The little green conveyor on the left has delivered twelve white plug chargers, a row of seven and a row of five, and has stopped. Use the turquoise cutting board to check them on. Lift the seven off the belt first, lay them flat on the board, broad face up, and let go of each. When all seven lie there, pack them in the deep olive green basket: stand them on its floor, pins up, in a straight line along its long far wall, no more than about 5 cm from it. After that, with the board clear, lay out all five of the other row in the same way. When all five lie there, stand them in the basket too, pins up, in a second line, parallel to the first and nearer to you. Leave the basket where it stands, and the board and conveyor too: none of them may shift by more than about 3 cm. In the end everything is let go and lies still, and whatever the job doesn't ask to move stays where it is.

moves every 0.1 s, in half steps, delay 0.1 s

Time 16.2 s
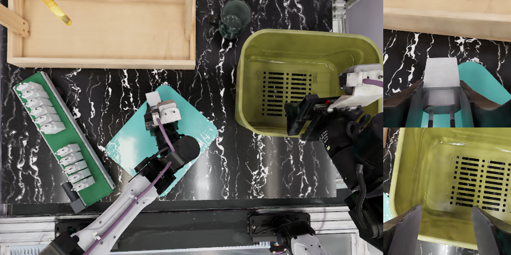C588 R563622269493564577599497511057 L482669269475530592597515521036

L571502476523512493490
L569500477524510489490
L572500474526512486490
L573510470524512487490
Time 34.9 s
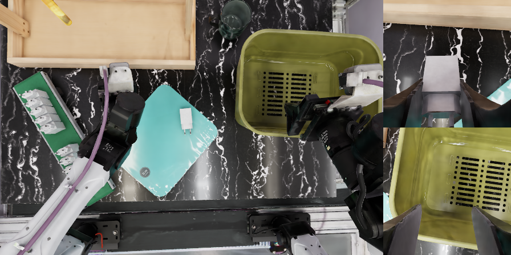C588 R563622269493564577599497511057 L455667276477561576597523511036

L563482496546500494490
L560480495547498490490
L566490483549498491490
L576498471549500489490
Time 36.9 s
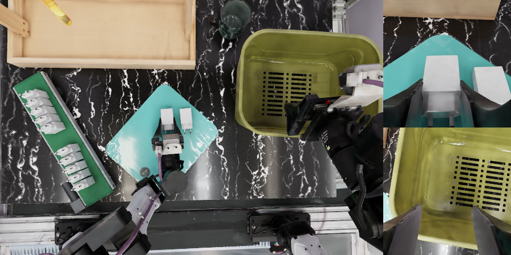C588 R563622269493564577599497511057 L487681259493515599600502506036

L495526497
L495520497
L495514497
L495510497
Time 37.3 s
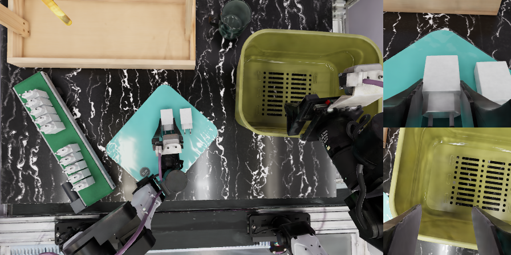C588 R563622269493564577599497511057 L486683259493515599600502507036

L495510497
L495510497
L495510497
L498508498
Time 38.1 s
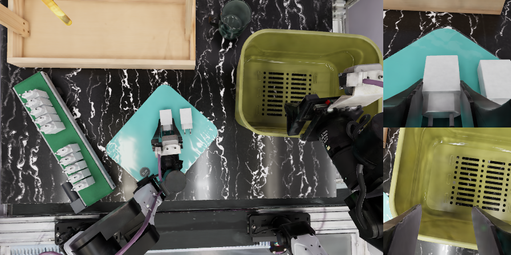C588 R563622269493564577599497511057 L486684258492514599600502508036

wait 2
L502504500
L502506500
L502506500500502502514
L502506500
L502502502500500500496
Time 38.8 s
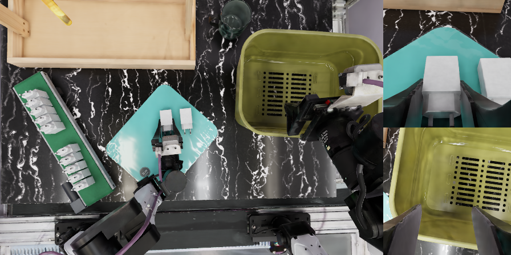C588 R563622269493564577599497511057 L486684258492514599600503508048

L502500502500500500487
L502498502500500500490
hold
hold
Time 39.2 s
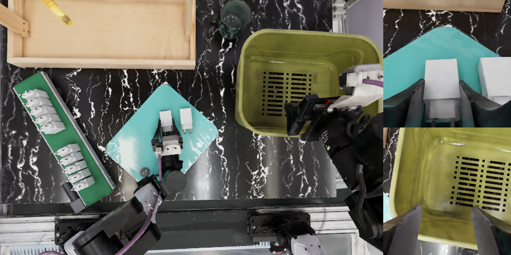C588 R563622269493564577599497511057 L486684258492514599600503508037

hold
L502504498
L501510496
L501510496
L499510496
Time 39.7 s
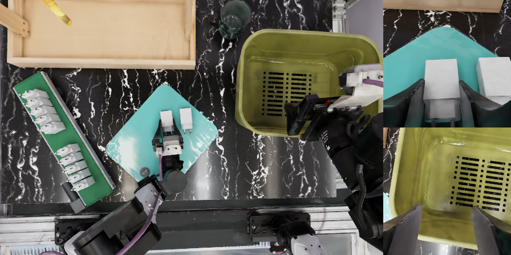C588 R563622269493564577599497511057 L486685258492514599600502508037

L500508498
L500508498
L500508498498502500515
L500508498498502500515
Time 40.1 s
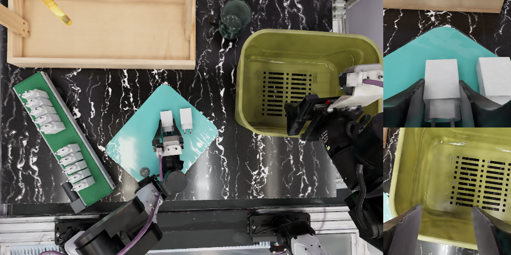C588 R563622269493564577599497511057 L486685258491513599600502508040

L500508498498502500512
L500506498
L500504498
hold
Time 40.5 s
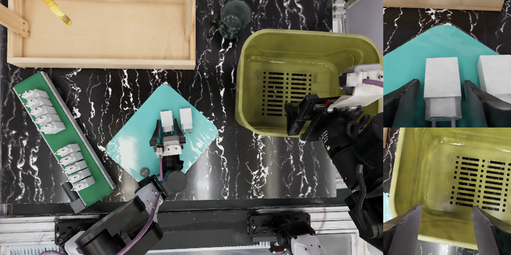C588 R563622269493564577599497511057 L486685258491514599600503508051

L498458498
L497416497497500503500
L483386506493498506500
L473364518493498504500
L447388530486496509500
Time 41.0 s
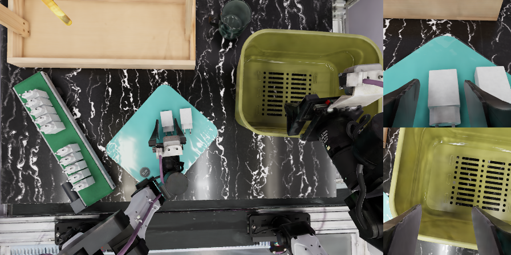C588 R563622269493564577599497511057 L487671258493514599600502507051

L425428539477492517500
L412456546469490519505
L416464545469492517505
L430468536472496512500
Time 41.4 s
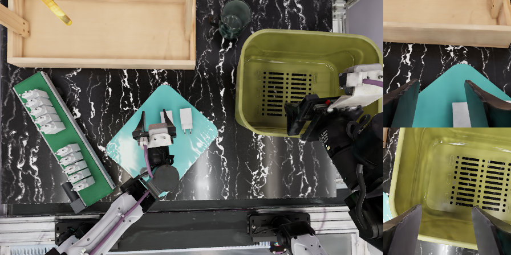C588 R563622269493564577599497511057 L476660265487523596599509512055

L429470532473496508500
L425472533471496506500
L425468533472494502500
L419462532471494500500
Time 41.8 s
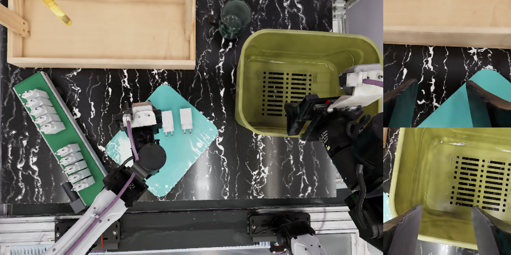C588 R563622269493564577599497511057 L465658271482535592598516513056

L418462528471494498500
L419466524471494496500
L415468521468492495500
L413468515466492493500
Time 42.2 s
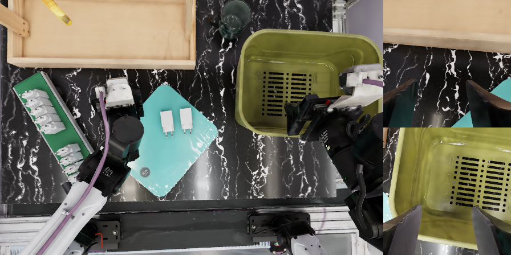C588 R563622269493564577599497511057 L453654277478548585597517515056

L416470510468492493500
L413474507465492491500
L412482501463492490500
L418488500463492490500
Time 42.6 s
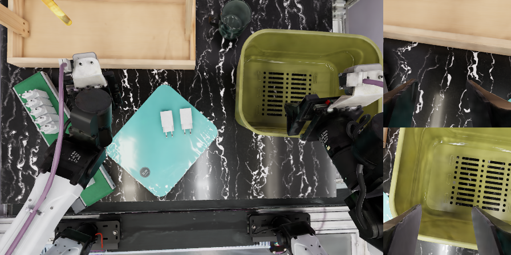C588 R563622269493564577599497511057 L440648281476560576597515518056

L413498497459490489500
L412504491454490486500
L424504488458492487500
L418502481458490485500
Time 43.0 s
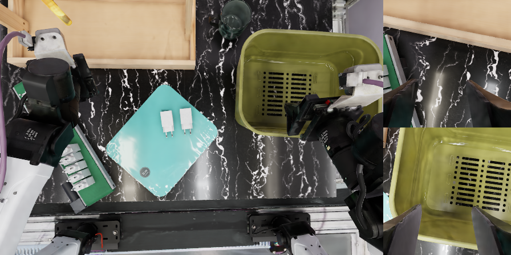C588 R563622269493564577599497511057 L427646284476573564597512523056

L416502473455490481500
L433502476462492484500
L424504470461488480500
L423510460456488479500
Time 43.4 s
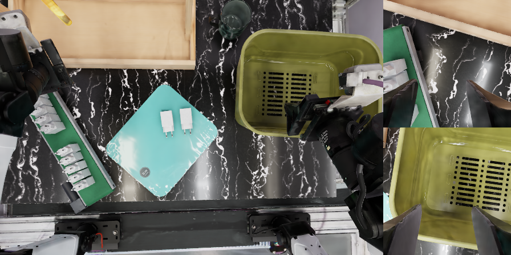C588 R563622269493564577599497511057 L416646284478584549596508528056

L441504466466492483500
L435508463465490481500
L436514453462490478500
L453506463469492482500
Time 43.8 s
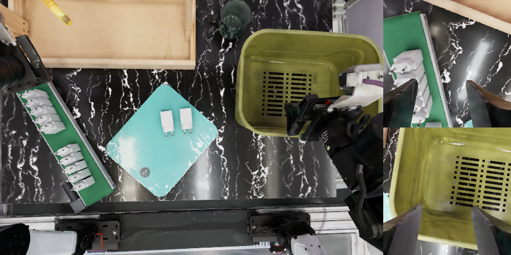C588 R563622269493564577599497511057 L406647283484592535594504533056

L449512462471490482500
L457518454469492480500
L465510461475494481500
L464512465478492482500
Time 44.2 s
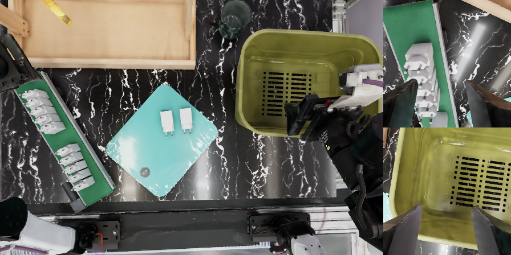C588 R563622269493564577599497511057 L399649281490597524592500539056

L469514462478494484500
L474510467483496487500
L479508470485496489500
L483504471488498490500
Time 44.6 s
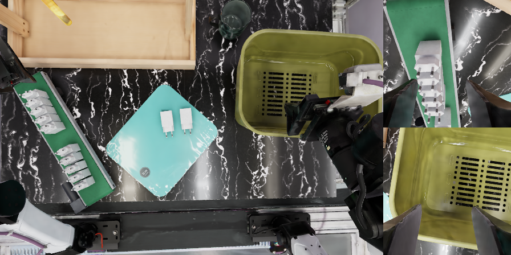C588 R563622269493564577599497511057 L395652279495599516590498543056

L483500477490498492500
L483502479490498492500
L481506478490496492500
L480508476490496492500
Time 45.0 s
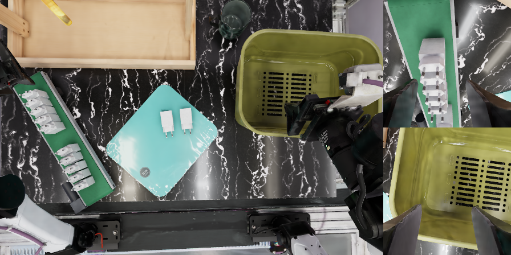C588 R563622269493564577599497511057 L393653278497599514590496544056

L485504477490498494500
L487496480493498495500
L492492483
L494492483
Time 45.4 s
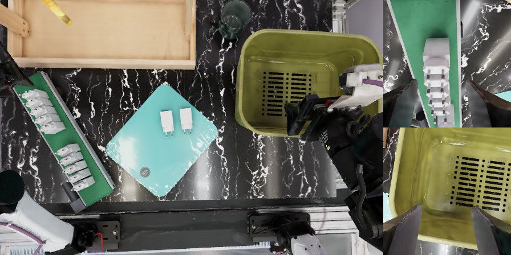C588 R563622269493564577599497511057 L392654277499599511589496545056

L494494483
L495494485
L493494487
L494496491
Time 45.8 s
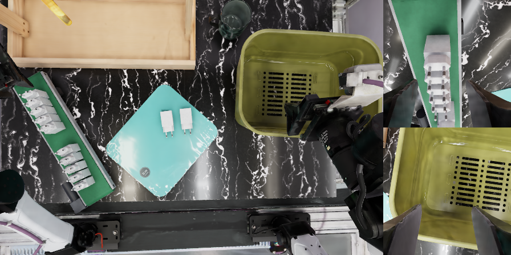C588 R563622269493564577599497511057 L392654276500599510589496546056

L497500495
hold
hold
hold
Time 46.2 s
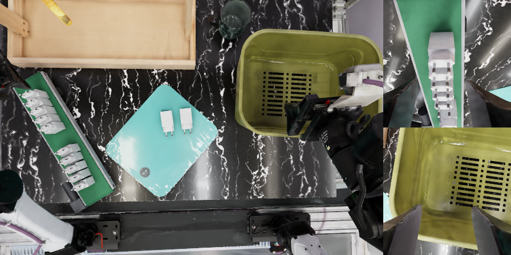C588 R563622269493564577599497511057 L391653275500600509589496546056

hold
hold
hold
hold
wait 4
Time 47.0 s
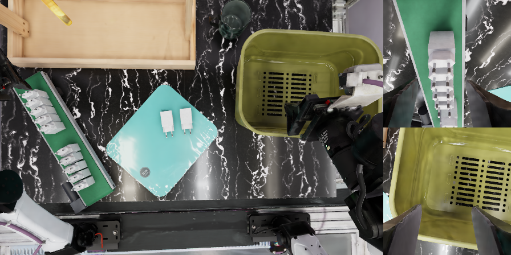C588 R563622269493564577599497511057 L391654275500600509589496546056

L499498504
L500526502495500497500
L502548500491500496500
L502564498487500495500
L502562498487500495500
L500552502489500496500
L501538504493500497500
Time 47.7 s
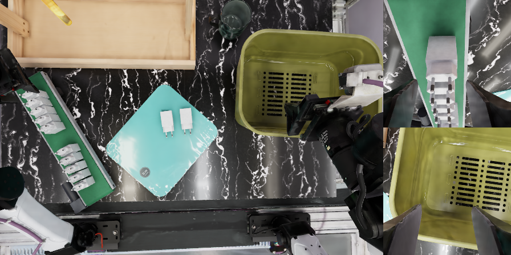C588 R563622269493564577599497511057 L392663274503600501589497546056

L500530502493500497500
L500526500495500497500
L500526500493500497500
L500522500
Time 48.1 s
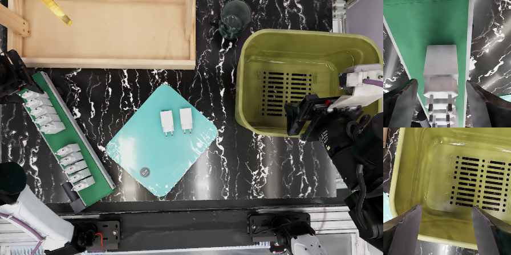C588 R563622269493564577599497511057 L392667274504600499589497546056

L500522500495500497500
L500520500496500499500
L500514500
L500510500
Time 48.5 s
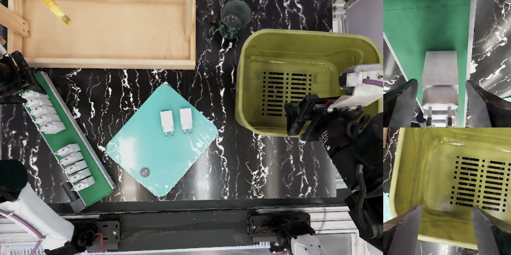C588 R563622269493564577599497511057 L392670274505600497589497546056

L500506500
L500504498
L500504500
hold
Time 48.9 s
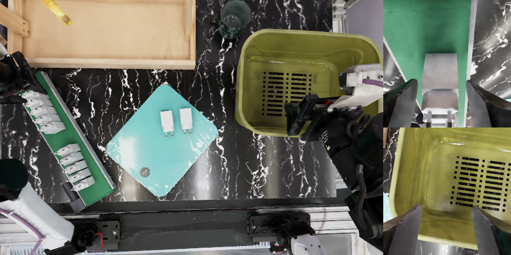C588 R563622269493564577599497511057 L392670274505600496589497546056

hold
hold
L500492500
L500492500
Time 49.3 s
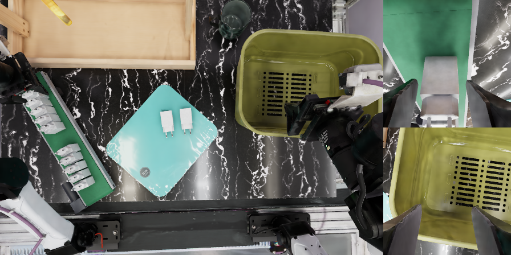C588 R563622269493564577599497511057 L392671275505600495589498546056

L500494498
L500494498
L500494498
L500494498
L500494498
L500494498
L500494500
L500494500
L500494500
L500496500
L500496500
L500496500
L500496500
L500496500
L500496500
L500496500
L500496500500500500472
L500496500500500500472
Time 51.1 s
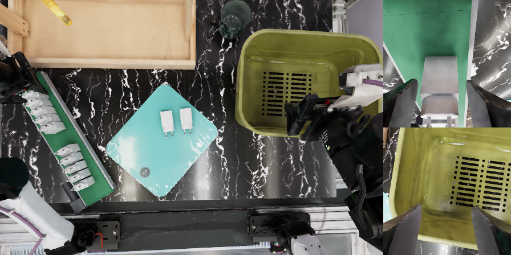C588 R563622269493564577599497511057 L392671275505600496589498546049

L500496500500500500479
L500496502502500500492
L500498502500500500492
L500498502500500500492
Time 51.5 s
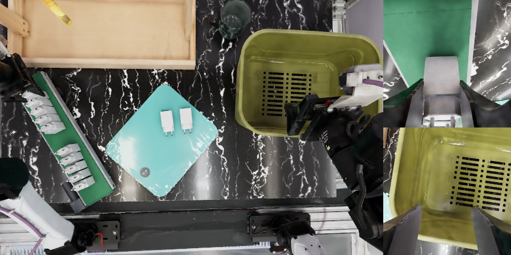C588 R563622269493564577599497511057 L391671275505600496589498546036

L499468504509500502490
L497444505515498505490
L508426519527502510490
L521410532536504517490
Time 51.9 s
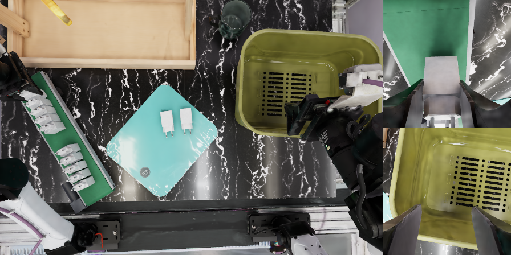C588 R563622269493564577599497511057 L391666275503600500589497546036

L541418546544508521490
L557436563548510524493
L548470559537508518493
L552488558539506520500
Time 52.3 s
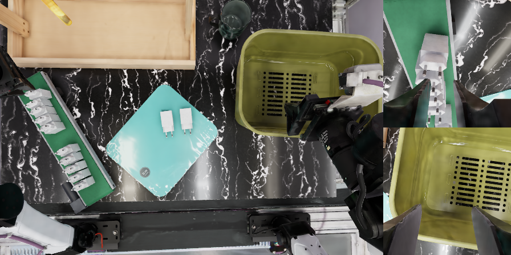C588 R563622269493564577599497511057 L400653278496598519592496539027

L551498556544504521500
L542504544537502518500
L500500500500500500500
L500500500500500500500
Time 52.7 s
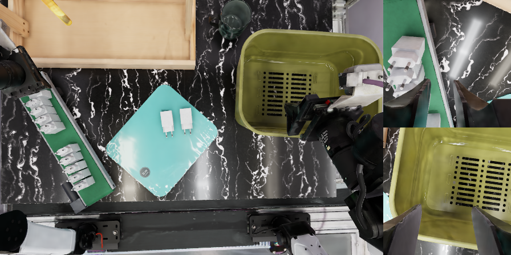C588 R563622269493564577599497511057 L408653280492595529594498534027

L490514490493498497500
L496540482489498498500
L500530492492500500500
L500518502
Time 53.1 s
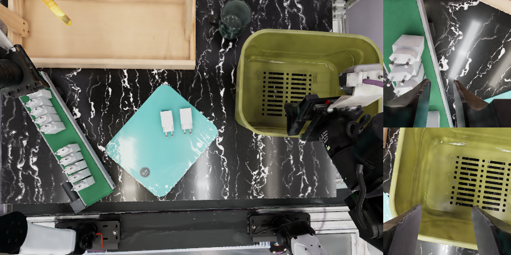C588 R563622269493564577599497511057 L407652278492596527593498536027

L500518502
L498518502
L497518503
L487512499496502499530
L476506495492504500530
L465502491487508497521
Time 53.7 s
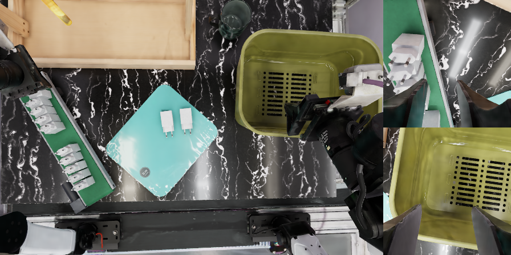C588 R563622269493564577599497511057 L406653278492596526594498535055

L452502488481510496500
L450510486478510493500
L459520480478512493500
L473526479477512491500
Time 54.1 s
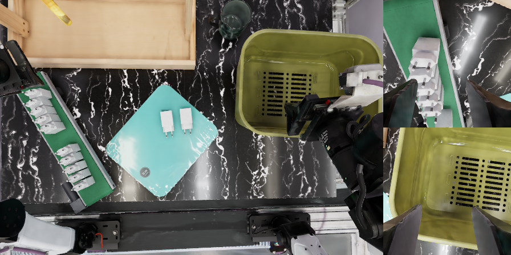C588 R563622269493564577599497511057 L398652278493598520594500533056

L485522481482510492500
L489518488486508491500
L490518490490508492500
L488520492490506492500
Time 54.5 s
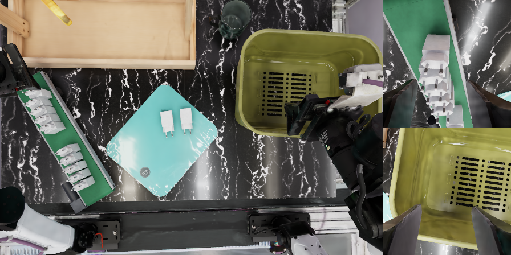C588 R563622269493564577599497511057 L396654276495599514595500530056

L487522495490506492500
L487522497490504492500
L491518496492504493500
L497514495494504493500
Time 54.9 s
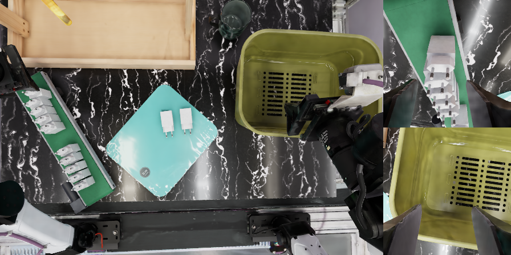C588 R563622269493564577599497511057 L394657276497599511596500528056

L499508496495502495500
L501506496497502495500
L499506496497502495500
L500508498
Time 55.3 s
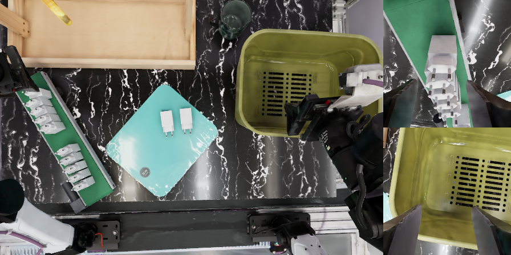C588 R563622269493564577599497511057 L394657276498599510596499528056

L500508498
L500506498
L500504500
hold
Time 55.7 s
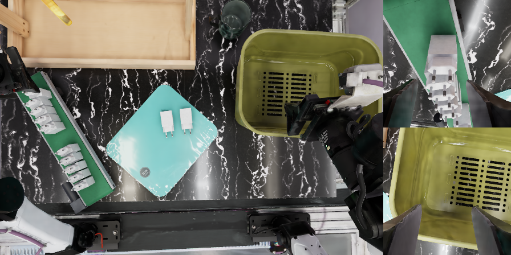C588 R563622269493564577599497511057 L394658275500600509596498527056

hold
hold
hold
hold
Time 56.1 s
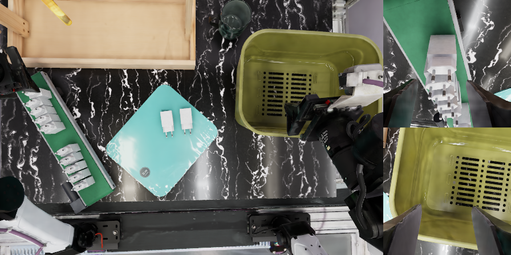C588 R563622269493564577599497511057 L394657276500600509596498527056

L498492500
L498486502502498502500
L498480502505498503500
L498478500
L498482500
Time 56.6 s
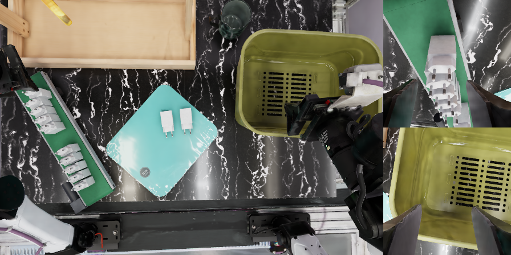C588 R563622269493564577599497511057 L394656276500599510596498527056

L498482500
L500492498
L499500496
hold
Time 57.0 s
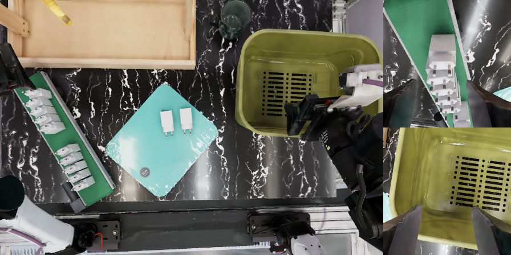C588 R563622269493564577599497511057 L393654276499599512596498527056

hold
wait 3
L500528498491498498500
L500550498485498495500
L499564496480498492500
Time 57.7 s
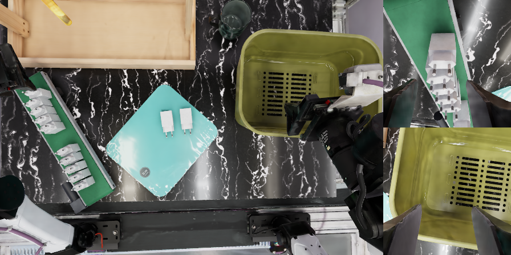C588 R563622269493564577599497511057 L394656276500600509596498527056

L499556496480496494500
L501542494487496495500
L501524496491498498500
L501518496493498497500
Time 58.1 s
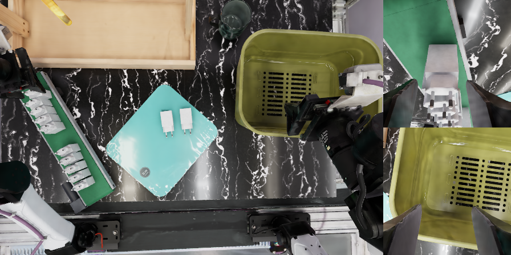C588 R563622269493564577599497511057 L393665276503600500596497528056

L501520496493498497500
L501524496493498497500
L501522496493498497500
L501518496
